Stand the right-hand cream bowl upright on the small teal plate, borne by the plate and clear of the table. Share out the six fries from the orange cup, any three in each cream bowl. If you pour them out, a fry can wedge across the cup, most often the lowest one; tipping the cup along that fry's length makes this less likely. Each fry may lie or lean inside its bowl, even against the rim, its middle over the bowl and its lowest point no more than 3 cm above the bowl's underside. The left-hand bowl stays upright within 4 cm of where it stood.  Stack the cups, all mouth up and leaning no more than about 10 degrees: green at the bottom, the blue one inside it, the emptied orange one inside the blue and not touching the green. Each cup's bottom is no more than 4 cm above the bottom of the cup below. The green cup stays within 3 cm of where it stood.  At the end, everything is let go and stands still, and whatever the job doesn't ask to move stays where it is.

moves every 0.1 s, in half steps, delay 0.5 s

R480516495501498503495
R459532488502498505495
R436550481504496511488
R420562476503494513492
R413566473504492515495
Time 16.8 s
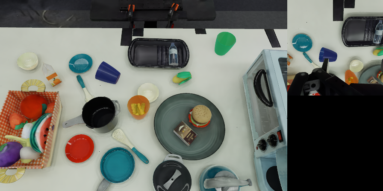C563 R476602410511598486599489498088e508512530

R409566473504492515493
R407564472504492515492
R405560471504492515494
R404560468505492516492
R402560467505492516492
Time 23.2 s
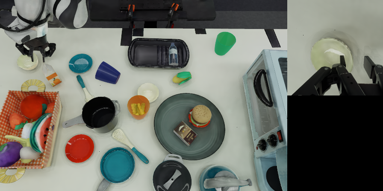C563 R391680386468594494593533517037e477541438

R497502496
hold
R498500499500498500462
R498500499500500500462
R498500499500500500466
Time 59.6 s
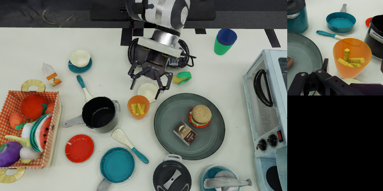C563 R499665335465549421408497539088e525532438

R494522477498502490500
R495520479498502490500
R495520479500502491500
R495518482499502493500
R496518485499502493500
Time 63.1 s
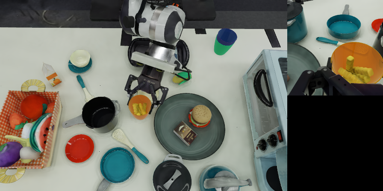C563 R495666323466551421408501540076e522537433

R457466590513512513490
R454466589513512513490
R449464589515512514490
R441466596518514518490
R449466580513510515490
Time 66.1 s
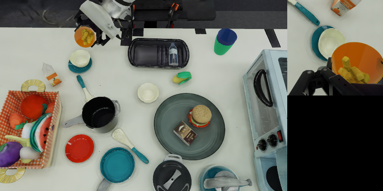C563 R440659396434574489430443543076e506515458

R467518499530478499490
R474516494529476501490
R478514491528474503490
R479512492527474504490
R478510491527472504490
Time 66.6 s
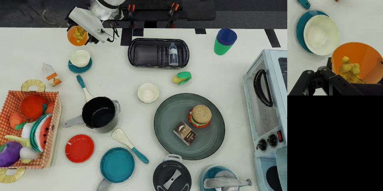C563 R432663400436577499426439528076e503517454

R477508493528472507490
R475506492527470509490
R478502496521478508490
R480496499514486507490
R482492500509492504490
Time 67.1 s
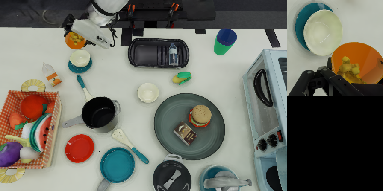C563 R429666399435576502425435507076e504521449

R484488501507494504490
R486488502505496503490
R485488504505496503490
R487488505505498503490
R488490505
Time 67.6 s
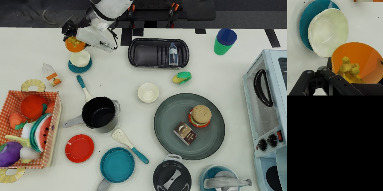C563 R428669397432574501427433491076e505524445

R496492504
R501496503
R504496502
R504496500
R504496500
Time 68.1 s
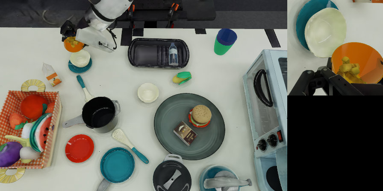C563 R426668397431573502428432487076e505524445

R504498502
R504500504
R504502506
R504502506
R504502506
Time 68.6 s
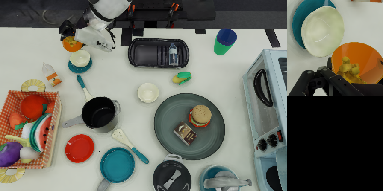C563 R426667397431572502428432486076e504524445

R503502504
hold
hold
hold
hold
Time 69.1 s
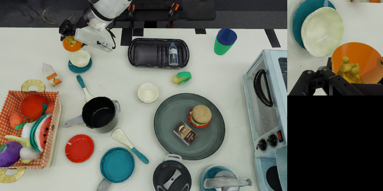C563 R426667397431572502428432487076e504524446

R497494492515484510490
R496490485530470517490
R497486474542460528490
R499484466549454536490
R502496479512486512490
R500512496471518486490
R492516503464524482490
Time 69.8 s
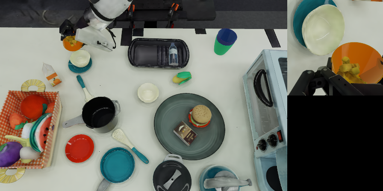C563 R426667398430572503429432482076e504524446

R487510505472520484490
R491504500484510492490
R501504494489504495490
R506508492491502496490
R505510494491502496490
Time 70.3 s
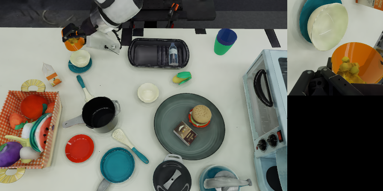C563 R427665397425566504437430468076e507524445

R502508496495502497490
R499506497
R498504499
R499504497
R499504497
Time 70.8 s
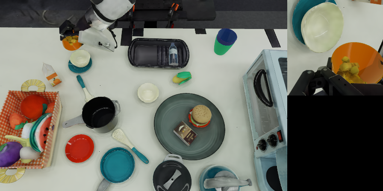C563 R426666397428570503432431477076e504523446

R499504497
hold
hold
R497500496
R496498496
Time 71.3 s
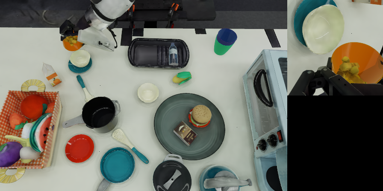C563 R426666397429571502430431480076e504523446

R496498496
R496498496
R497498496
hold
hold
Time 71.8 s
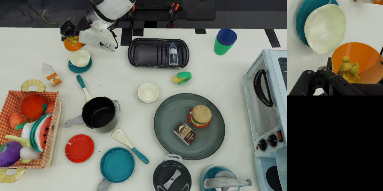C563 R426667397429570503431431479076e505524445

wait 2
R499498493515486510490
R496496485530472520490
R497490479545462531490
R500484473553460537490
R503496495509496509490
R505508516465532476490
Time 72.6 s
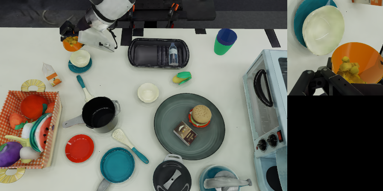C563 R426666397429570502431431478076e505524445

R498506526459538471490
R491498527471528477490
R496490521485516486490
R510490512491510491490
R518492509495506493490
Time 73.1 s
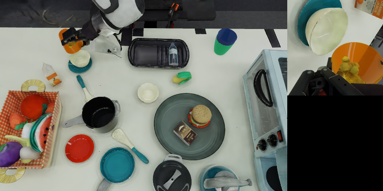C563 R427666394421561501444428459076e509526442

R517494511496504494490
R514494512498504495490
R511496510
R505496507
hold
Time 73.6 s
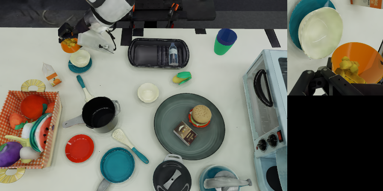C563 R424667396427569501433429477076e505525443

R496500503
R496500500
R496502500
R496500498
R496500498
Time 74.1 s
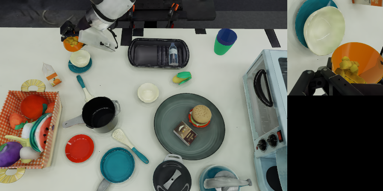C563 R426666397429571501431431480076e505523446

R496500498
R495500497
R495500497
R496500498
R497500496
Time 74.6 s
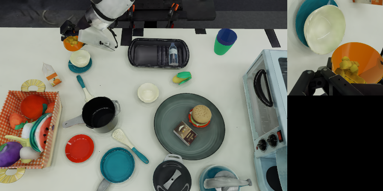C563 R426666397430571502430431480076e504523446

R497500496
R497500496
R497502496
hold
hold
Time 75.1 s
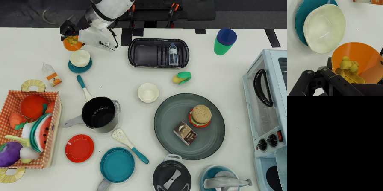C563 R426666397429571502431431479076e504523446

hold
hold
hold
hold
hold
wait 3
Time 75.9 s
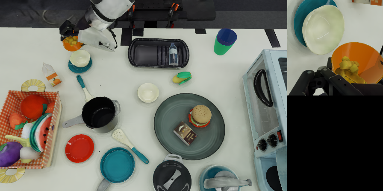C563 R426666397429570502431431479076e504523446

R499496488520482514490
R497492479542464528490
R499486470555456538490
R504484464556456544490
R504498487508490511490
R500510509462524477490
R490508520457530470490
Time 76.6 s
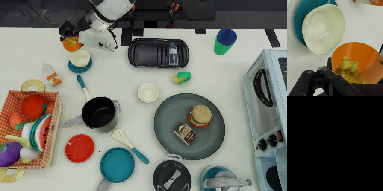C563 R425666397427569503433430473076e505524445

R485498522468524475490
R493488514480514486490
R508490506487506491490
R516494504492502494490
R517496506494502495490
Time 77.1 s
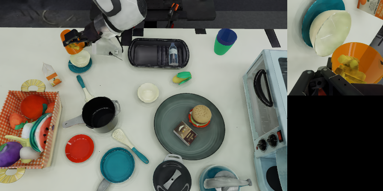C563 R427667394421561503443429459076e509527441

R513494506495500497490
R508492506
R504492504
R501494503
hold
